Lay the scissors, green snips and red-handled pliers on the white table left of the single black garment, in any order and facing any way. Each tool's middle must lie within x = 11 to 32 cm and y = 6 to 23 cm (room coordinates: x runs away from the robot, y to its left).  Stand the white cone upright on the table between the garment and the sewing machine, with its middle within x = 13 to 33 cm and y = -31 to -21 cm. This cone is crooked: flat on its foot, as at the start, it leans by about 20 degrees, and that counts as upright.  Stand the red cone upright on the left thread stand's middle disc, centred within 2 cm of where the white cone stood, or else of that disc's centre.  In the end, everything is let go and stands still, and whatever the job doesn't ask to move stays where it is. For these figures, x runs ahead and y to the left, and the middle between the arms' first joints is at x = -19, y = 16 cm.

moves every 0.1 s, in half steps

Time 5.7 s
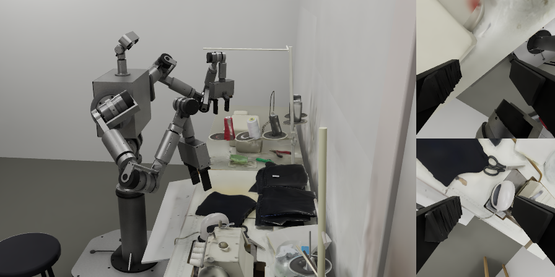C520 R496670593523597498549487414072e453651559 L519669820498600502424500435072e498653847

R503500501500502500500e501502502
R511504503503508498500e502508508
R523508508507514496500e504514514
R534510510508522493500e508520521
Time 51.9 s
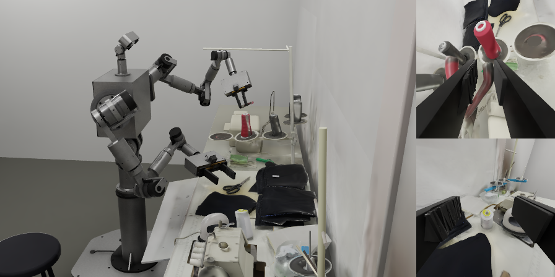C520 R518674616559514420420497440072e439686619 L546648775526574438411543515023e498645857

hold
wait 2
L497498490499500503490e505502493
L489494458494498506490e514508469
L479484417489496509490e528514440
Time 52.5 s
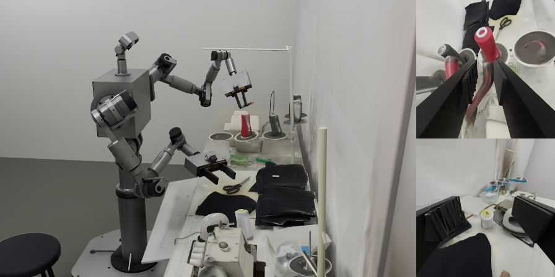C520 R518674616559514420420497440072e439686619 L545647770524574437409540512023e500645853

L466474386486496513490e536516412
L454462365484496512490e540510393
L443454358482498513490e537504384
L433452365484500512490e529498383
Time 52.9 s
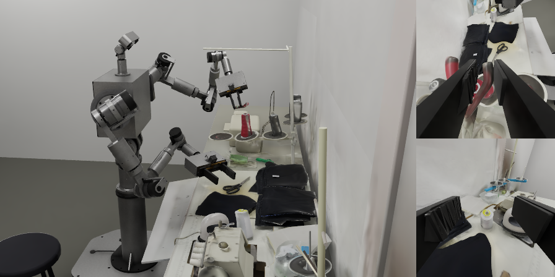C520 R518674616559514420420497440072e439686619 L535639742519568429405531504023e507647832

L432452382487500510490e522492395
L439458408491502508490e515488415
L461472444493502504490e508492449
L485488479e501498481
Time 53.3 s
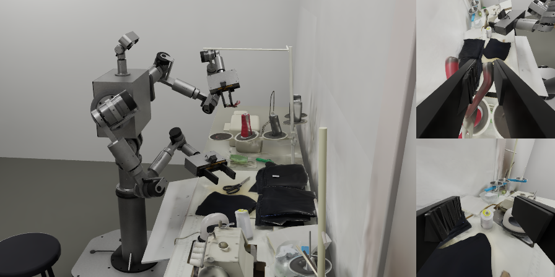C520 R518674616559514420420497440072e439686619 L525633726516564425404526503023e510646817

hold
hold
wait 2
L501510495502498503490e500500496
L505534476505490513490e497504488
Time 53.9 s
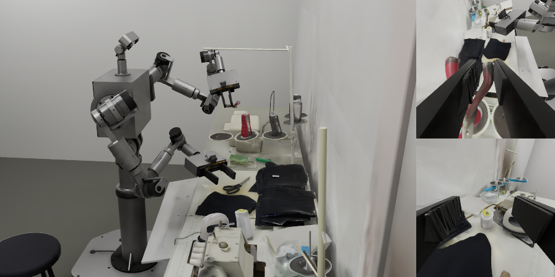C520 R518674616559514420420497440072e439686619 L525634725516565426403524501023e510646816

L511570455511480526490e495506475
L512604437517472534490e491510464
L511632431521464536490e487512454
L506654431525458534490e482516450
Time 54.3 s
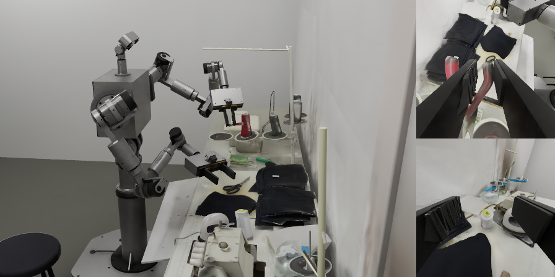C520 R518674616559514420420497440072e439686619 L528657712515577438402501478023e508648808

L501668439528454528490e480516447
L499670450528454521490e478516446
L500660465526458513490e474516448
L500642477523462503490e475514452
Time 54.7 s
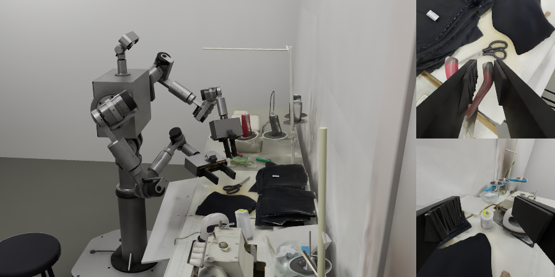C520 R518674616559514420420497440072e439686619 L529691702521589460416495446023e503651797

L499616487518468499490e477512460
L499584494512478497490e483508471
L501548497508488498490e490504483
L500518500e495502491
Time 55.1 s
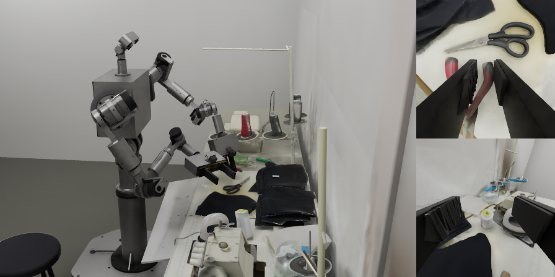C520 R518674616559514420420497440072e439686619 L529707701526592471425501434023e500653792

hold
hold
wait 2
L500512500
L500522500
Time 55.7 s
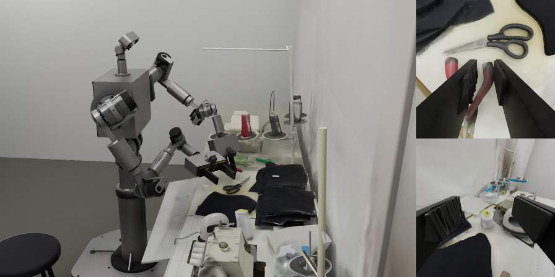C520 R518674616559514420420497440072e439686619 L529708701527592471425501434023e499653792

L498526501
L500518500
L500512500e510490506
L500512500e511488507
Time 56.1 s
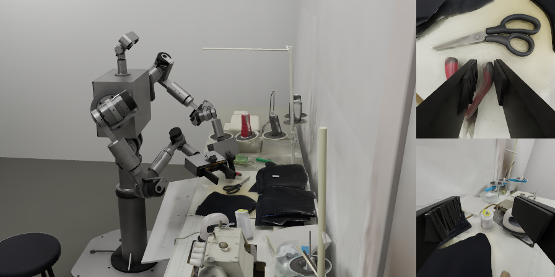C520 R518674616559514420420497440072e439686619 L528712700526592471425501434023e499653792

L502512503
L501512502
L501508502500500500515
L500502500500500500515
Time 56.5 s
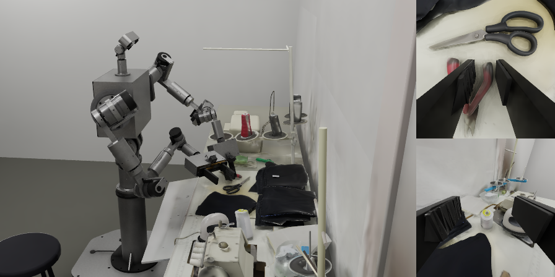C520 R518674616559514420420497440072e439686619 L528713700526592470424501434034e500653792

L500500500500500500508
hold
hold
hold
L500488500
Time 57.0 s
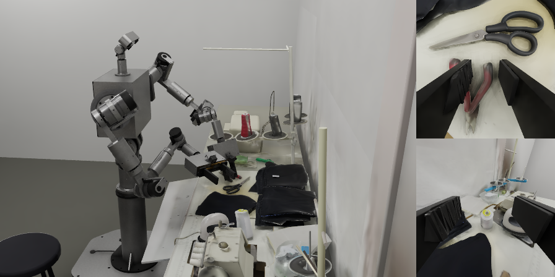C520 R518674616559514420420497440072e439686619 L528713700527592471425501434038e500653792

L500476500
L500472500e517476502
L500478500e517476502
L503484501501500497516
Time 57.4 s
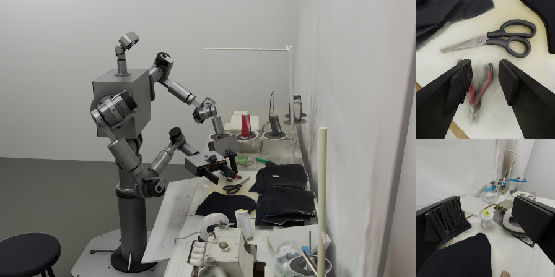C520 R518674616559514420420497440072e439686619 L529709701527592471425501434044e502650793

L502486499500500500516
L500486500500500500522
L500484500500500500518
L500490500
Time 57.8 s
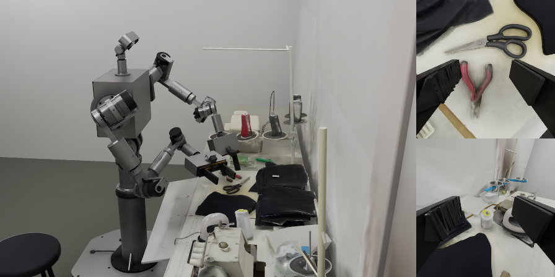C520 R518674616559514420420497440072e439686619 L529706701527592471425501434071e503648792

hold
hold
hold
L499494505501502502500e503500505
L495480524503508505500e510494517
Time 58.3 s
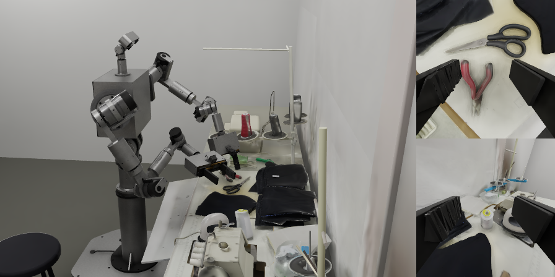C520 R518674616559514420420497440072e439686619 L528704703524593471423501436071e504647795

L489458548505516509500e519490537
L485436569506526510500e525484555
L479416584504536511500e529478566
L474404598502542508500e527474574
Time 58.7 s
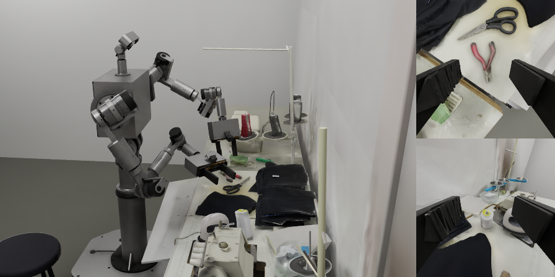C520 R518674616559514420420497440072e439686619 L524690718512595471411497455071e509644805

L470398608504546502500e524472576
L469400613503550498500e520472574
L471410609503550494500e513472571
L476428597502544492500e510476561
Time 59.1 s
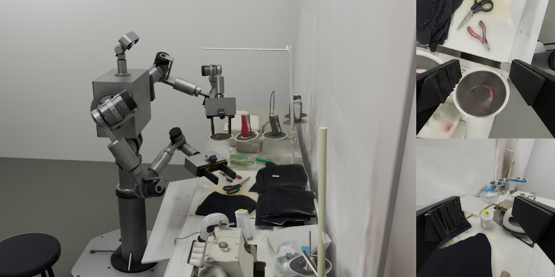C520 R518674616559514420420497440072e439686619 L517671741503596472400500490071e512639819

L480446577502534492500e506482545
L489468548501520495500e502488527
L497488518501508497500e502496511
hold
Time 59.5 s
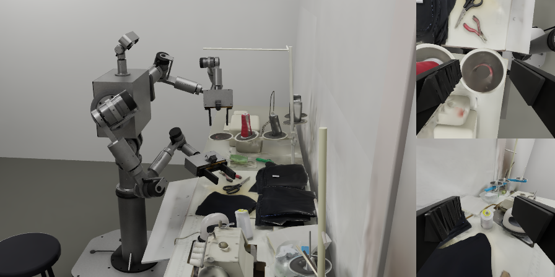C520 R518674616559514420420497440072e439686619 L515665750503596473400504503071e513637826

hold
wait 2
L521508516499494503500e495504519
L572528564499482510500e484512567
L622552630499468514500e465514620
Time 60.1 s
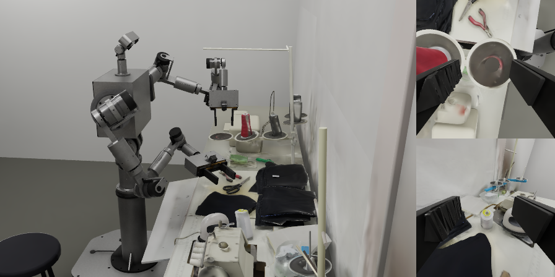C520 R518674616559514420420497440072e439686619 L525669759501596472400499496071e510638834

L641562682499460514500e449506643
L621556696502462511500e445496629
L576536646503474505500e459492584
L527514563501488502500e482496533
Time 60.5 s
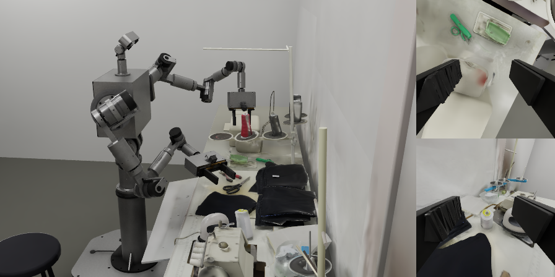C520 R518674616559514420420497440072e439686619 L546678791502596473404494474071e502637856

L504504511
hold
hold
hold
L505504493498502501500e502502496
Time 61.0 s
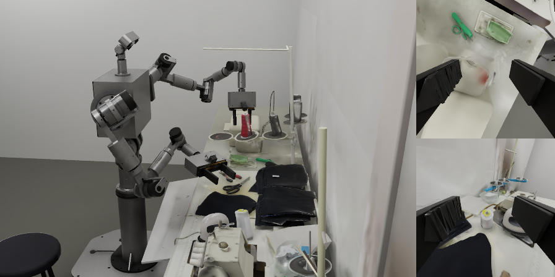C520 R518674616559514420420497440072e439686619 L547678792502596473404494473071e501638856

L521518472488506500500e502510487
L540536449478510499500e502522480
L555552436473510497500e502530471
L566566431469510495500e500536465
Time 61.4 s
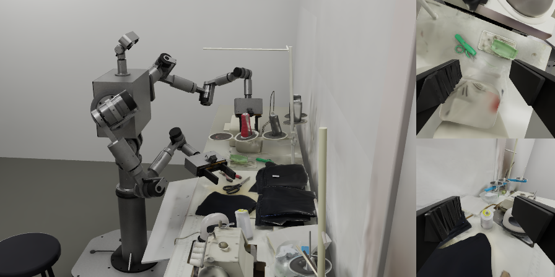C520 R518674616559514420420497440072e439686619 L557686780502590456402493482071e502642852

L569578436471508489500e498538462
L568582449475504489500e497536463
L559580466481502488500e498530464
L545568478488500488500e496524472
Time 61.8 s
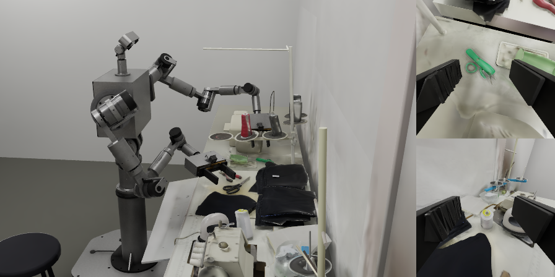C520 R518674616559514420420497440072e439686619 L571703771508581442401500486071e501649845

L523544489494500494500e499514482
L507518496e499504491
hold
hold
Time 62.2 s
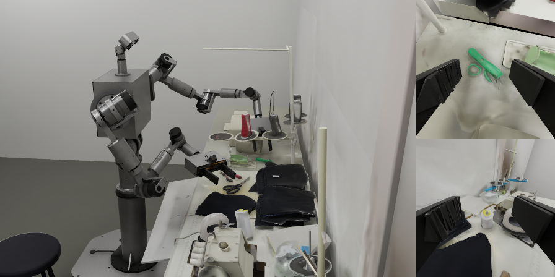C520 R518674616559514420420497440072e439686619 L573707770509580441401501486071e501651843

hold
hold
L505508493497496499487
L510516485496492500487
L508520482496490500495
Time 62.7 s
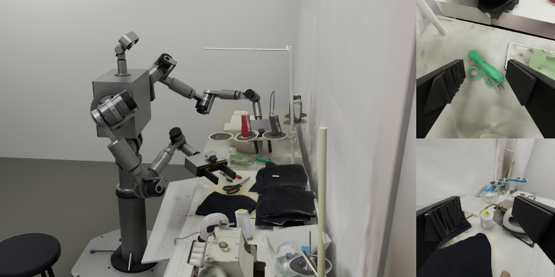C520 R518674616559514420420497440072e439686619 L574708767512578439402501483060e500652842

L508518482496490500500
L508520482496490500500
L510520481496490500500
L507520484496492500500
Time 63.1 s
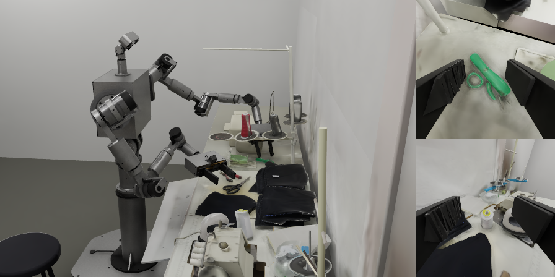C520 R518674616559514420420497440072e439686619 L576712763517576437403501476059e499655840

L507518484
L508520482500498500500
L505514485
L505512488
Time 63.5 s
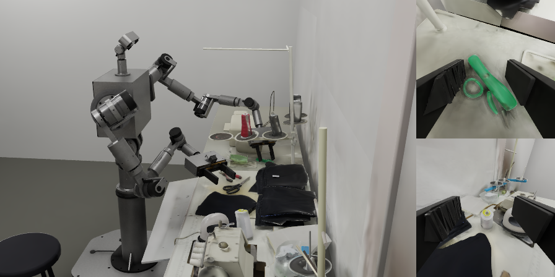C520 R518674616559514420420497440072e439686619 L577716760518576437404500473059e499656837

L507514489
L504508491501498502460
L501500497501498502460
L500500500500500500465
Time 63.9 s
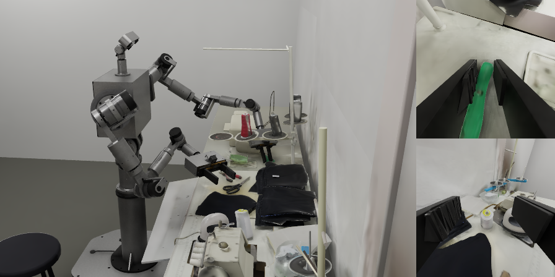C520 R518674616559514420420497440072e439686619 L578717759518576438404500473021e500656835

L500500500500500500477
L500500500500500500483
L500500500500500500483
L500500500500500500483
L495492507
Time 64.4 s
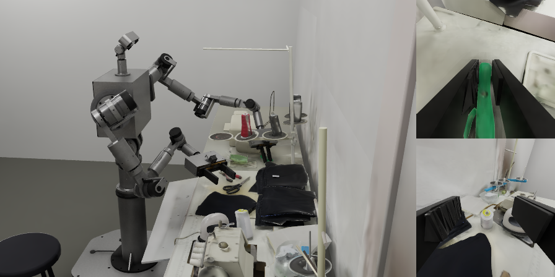C520 R518674616559514420420497440072e439686619 L578717759518576438404500473018e500656836

L492482514
L492480518500502500490
L490480519
L495488512
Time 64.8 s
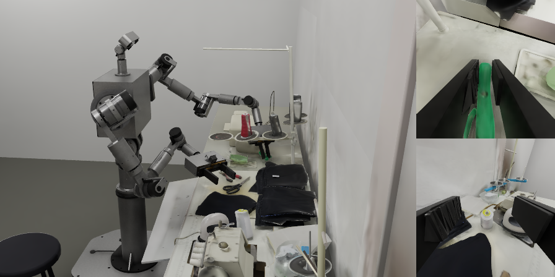C520 R518674616559514420420497440072e439686619 L576713762517576438403501474018e499655839

L496486509502506499490
L494478510504510500490
L495474512504510500490
L496478509504508500490
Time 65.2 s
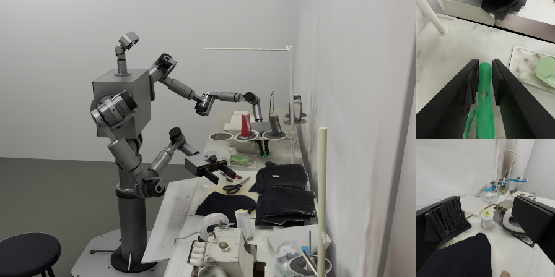C520 R518674616559514420420497440072e439686619 L575710765513578439402500480018e500653840

L500490504
hold
hold
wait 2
L502506492497502488490e482522506
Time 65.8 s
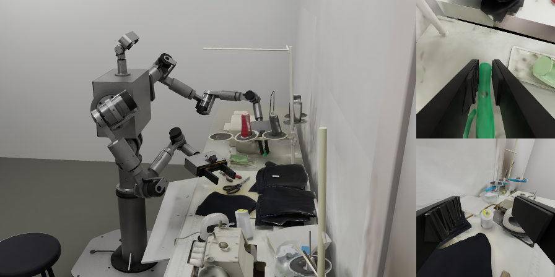C520 R518674616559514420420497440072e439686619 L576708765514578439402503481018e499654841

L512508484490506459490e442566515
L519498496485504439490e405592523
L515490514488496451490e413574521
L502496515495496480490e457534509
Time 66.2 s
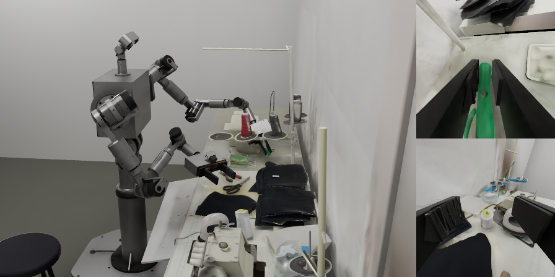C520 R518674616559514420420497440072e439686619 L579708765538565434408534481018e486666844

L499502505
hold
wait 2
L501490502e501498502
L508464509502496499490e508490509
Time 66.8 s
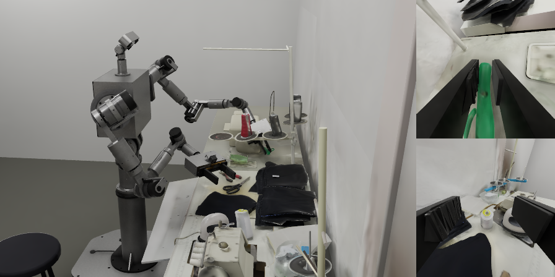C520 R518674616559514420420497440072e439686619 L579705766539564434408535480018e486666845

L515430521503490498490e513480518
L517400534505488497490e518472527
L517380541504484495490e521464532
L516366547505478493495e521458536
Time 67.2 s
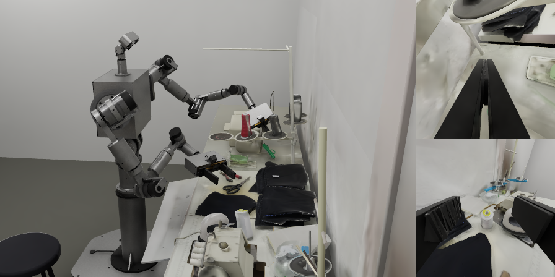C520 R518674616559514420420497440072e439686619 L582680774549565442413537469000e489660851

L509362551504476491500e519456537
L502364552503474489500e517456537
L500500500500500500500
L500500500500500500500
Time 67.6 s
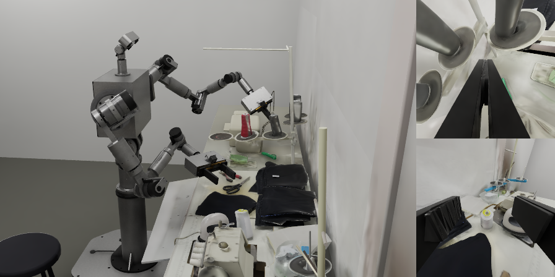C520 R518674616559514420420497440072e439686619 L583669778555564446416541463000e491655855

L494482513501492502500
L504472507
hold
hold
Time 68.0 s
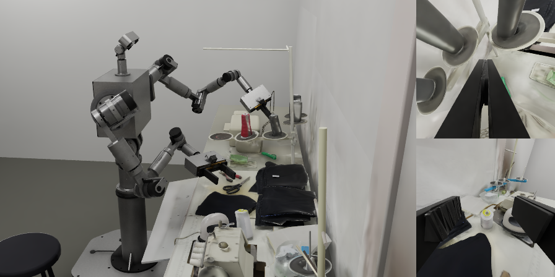C520 R518674616559514420420497440072e439686619 L583665779557563448418542461000e491654855

hold
L500502500500498500524
L500500500500498500524
L500500500501500502508
hold
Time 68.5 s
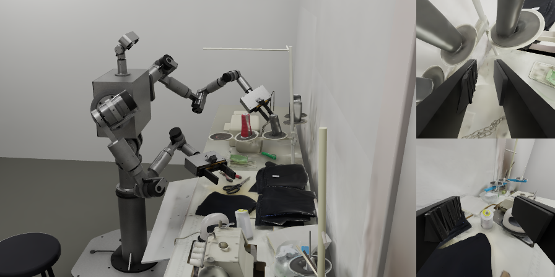C520 R518674616559514420420497440072e439686619 L583666779556564448418541461024e491654855

hold
hold
L500500500500500500524
L500500500500500500524
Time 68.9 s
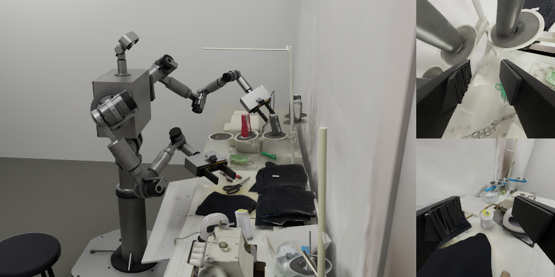C520 R518674616559514420420497440072e439686619 L582666779556564448417541461045e491654855

L498502501500500500506
hold
hold
hold
L500500500500500500524
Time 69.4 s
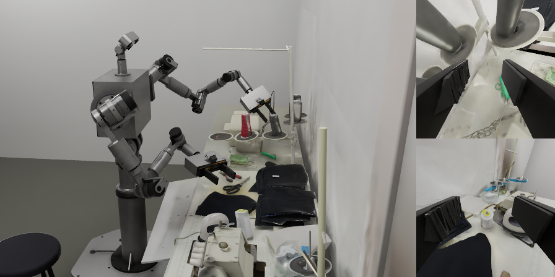C520 R518674616559514420420497440072e439686619 L582666779556564448417541461057e491654855

L500500500500500500524
L500500500500500500506
hold
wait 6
L502530499501498509500e505502493
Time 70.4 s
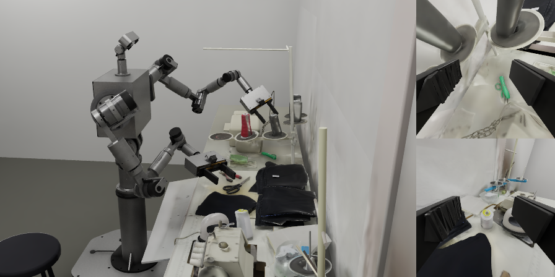C520 R518674616559514420420497440072e439686619 L583667780556565448417541461072e492654854

L501596502506492531500e514504473
L495638503510488545500e522504459
L490608499508492537500e518502467
L494546497505496516500e509500483
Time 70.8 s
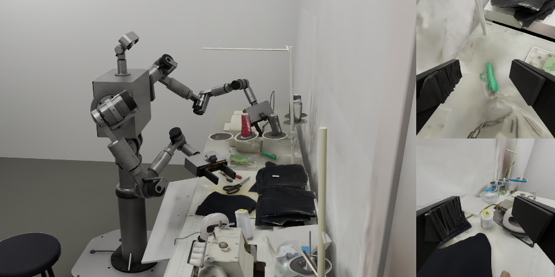C520 R518674616559514420420497440072e439686619 L581690780540580456412520457072e495655849

L498506497
hold
hold
hold
L504508500499500503500e502500496
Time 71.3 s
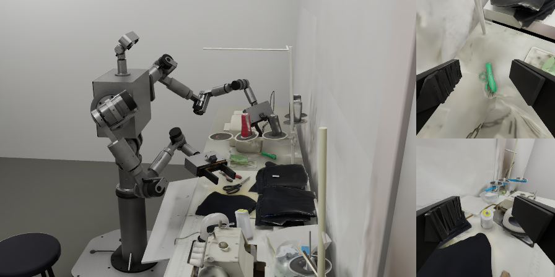C520 R518674616559514420420497440072e439686619 L581690780540580456412520457072e495655848

L510526497501496509500e511498482
L516548491505492516500e522494466
L518560487506490522500e530488452
L518564487507490524500e535484445
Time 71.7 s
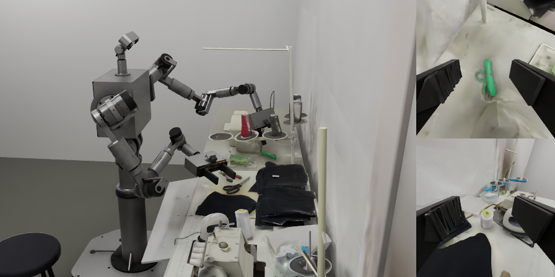C520 R518674616559514420420497440072e439686619 L585700779532586461413511452072e500653841

L513560486509490523500e534482443
L507552489509490520500e529482446
L505538493507492517500e523484456
L502522496503494510500e514488473
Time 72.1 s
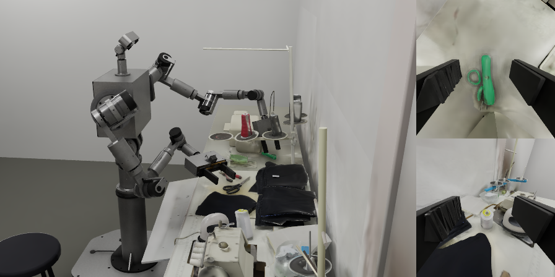C520 R518674616559514420420497440072e439686619 L586710778522592468415502447072e505650831

L501506497e506496490
hold
hold
hold
hold
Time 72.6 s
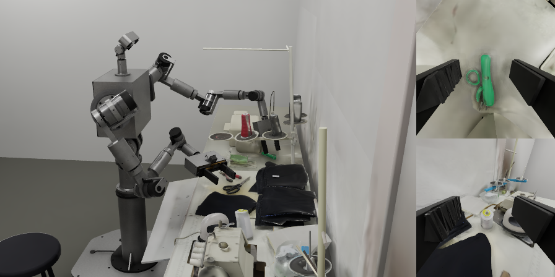C520 R518674616559514420420497440072e439686619 L586711778522592468416501446072e506650830

L501506497504502502481
L503514494507502505481
L505518493508500507476
L506522490508500507481
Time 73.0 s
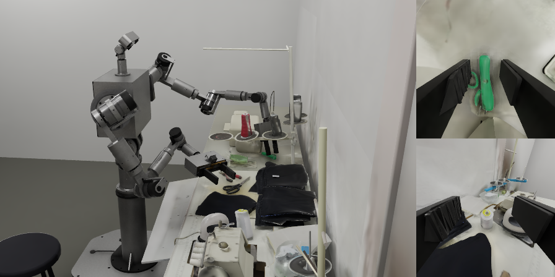C520 R518674616559514420420497440072e439686619 L586714776518595473416500446040e508648826

L503512494504502502493
L503508494
L504516495
L501518495501500502500
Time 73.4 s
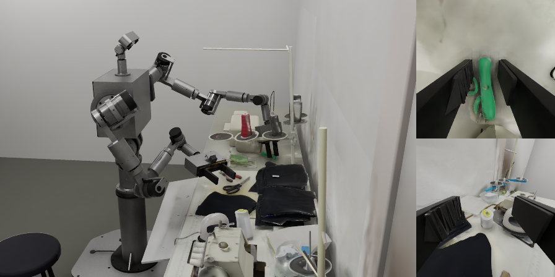C520 R518674616559514420420497440072e439686619 L587717775517595474415500447036e509647822

L501516495
L502508496500500500464
L499502498500500500464
L500500500502500499482
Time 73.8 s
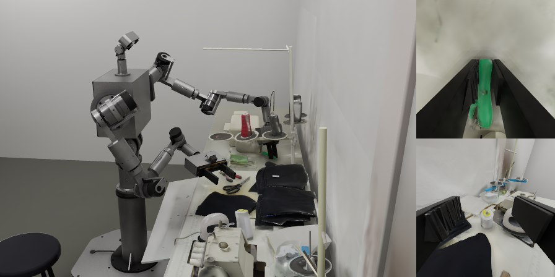C520 R518674616559514420420497440072e439686619 L588719775517595474415500447018e509647820

L500500500500500500482
L500500500500500500482
L500488500
L500476500
